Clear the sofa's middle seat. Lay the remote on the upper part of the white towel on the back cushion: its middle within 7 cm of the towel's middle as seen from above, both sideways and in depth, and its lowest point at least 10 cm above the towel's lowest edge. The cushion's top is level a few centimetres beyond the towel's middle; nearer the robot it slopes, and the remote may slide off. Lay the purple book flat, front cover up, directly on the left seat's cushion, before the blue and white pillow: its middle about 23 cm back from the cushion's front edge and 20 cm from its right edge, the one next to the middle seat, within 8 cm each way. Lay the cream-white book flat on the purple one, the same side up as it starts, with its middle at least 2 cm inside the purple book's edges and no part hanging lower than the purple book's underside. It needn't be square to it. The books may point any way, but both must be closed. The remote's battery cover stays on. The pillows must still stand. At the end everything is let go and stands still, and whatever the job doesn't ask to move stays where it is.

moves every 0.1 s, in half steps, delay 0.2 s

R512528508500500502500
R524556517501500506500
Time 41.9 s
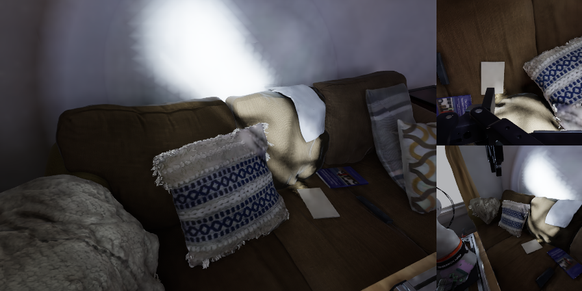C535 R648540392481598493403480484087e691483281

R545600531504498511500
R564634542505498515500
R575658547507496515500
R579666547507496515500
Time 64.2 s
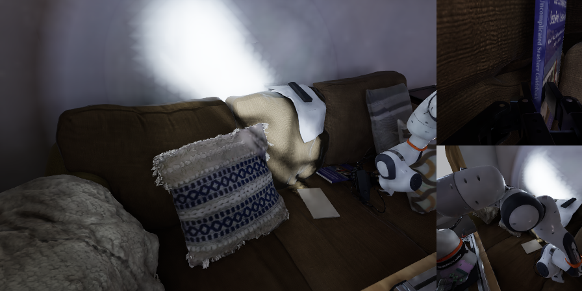C535 R687706492479562576481422559020e684561402

R486418493498496502483
R492418481496496503486
R499410457496498503488
R507396445499498504488
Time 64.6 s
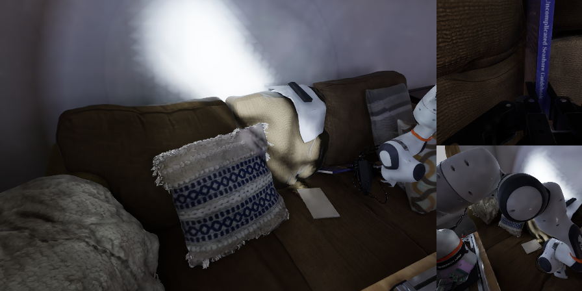C535 R686694495479561576482421558012e686550402

R506414452501498504488
R503436467
R496460480503496504490
R490478492505496505490
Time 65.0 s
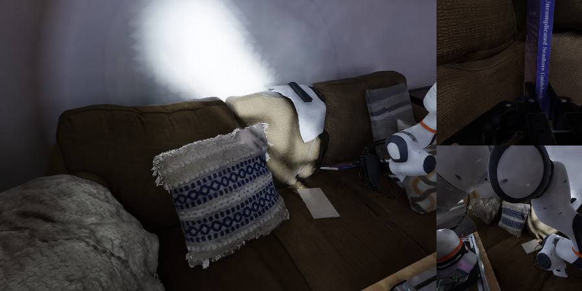C535 R688684489480563575482423561012e687538401

R487486499505494505490
R490488502505496505490
R495488505507496503490
R499488506
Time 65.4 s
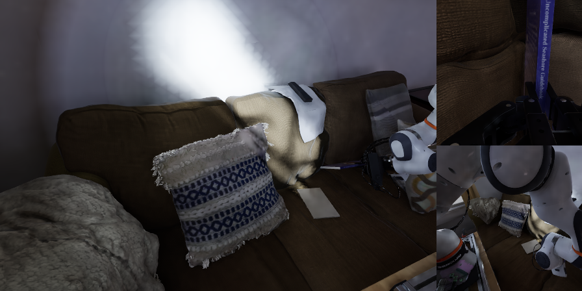C535 R687682487479564574482423561012e687534400

R501492504
R500496502
hold
hold
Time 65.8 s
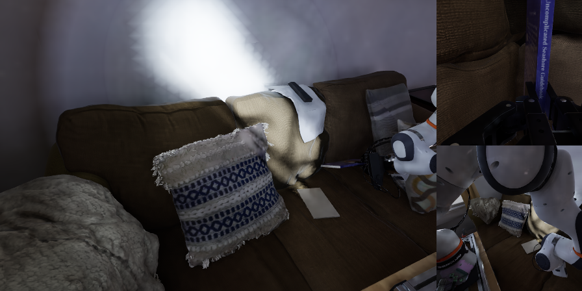C535 R687680487477561576482421559012e689534399

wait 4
R488494470500488500490
R477486437500476502490
R460474388500458502490
R453460353500448502490
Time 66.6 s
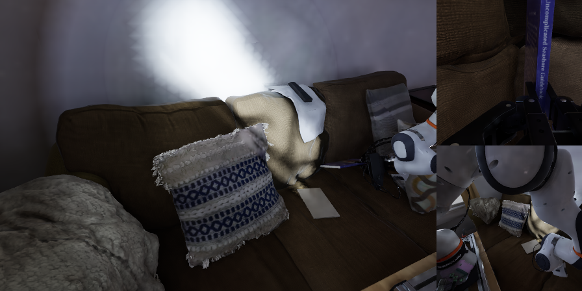C535 R685680486475561575480421558012e690533399

R443450328500440502490
R437442319501436504490
R427440319501434504490
R422440322501434504490
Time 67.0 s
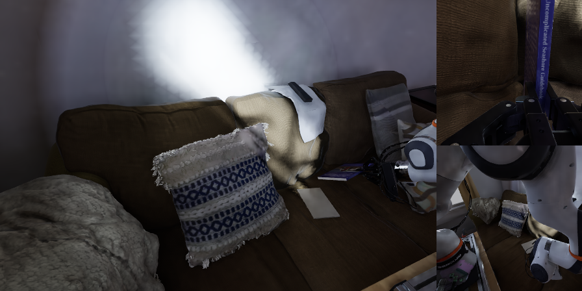C535 R677678466454561565465421550012e692526396

R413444330500432502490e472432473
R406450336500432502490e460440476
R398456346500432500490
R391464351498430500490
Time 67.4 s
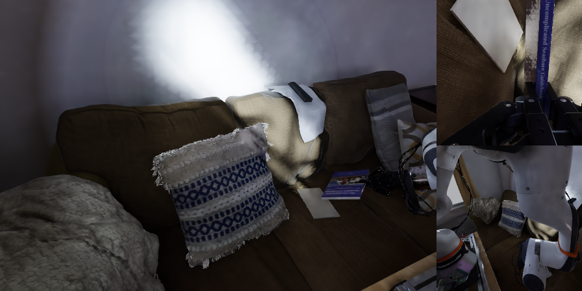C535 R664671439433560544452420535012e692516392

R381470362498430500490
R375476371496432499490
R365484383496434499490
R358490391495434497490
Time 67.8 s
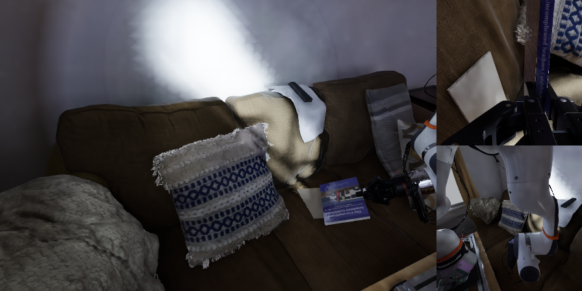C535 R646667415420558516444419517012e685511391

R356500400495438495490
R357508405494442493490
R357516412494448493490
R354522416494452491490
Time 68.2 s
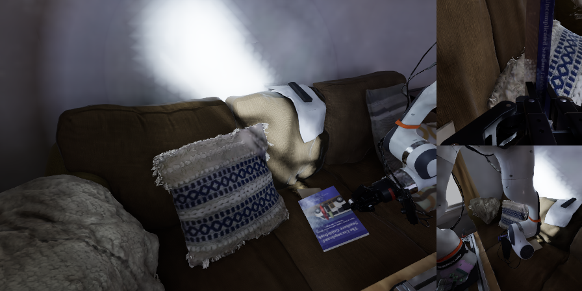C535 R622664396418556486444417499012e672510390

R349532425496460491490
R344542431496466493490
R339554436496474493490
R334562441496482493490
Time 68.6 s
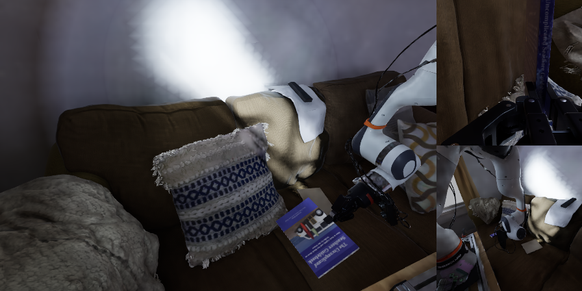C535 R599664379425556464446417486012e657511388

R330570448498492492490
R324574451499496494490
R332580458499500494490
R341584462499502494490
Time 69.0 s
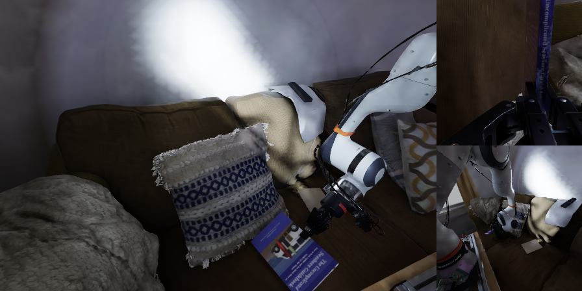C535 R576667366431556453448418479012e643517386

R375594479499506494490
R407602493499508494490
R445606510499510494490e451604498
R468608521499512494490e466600503
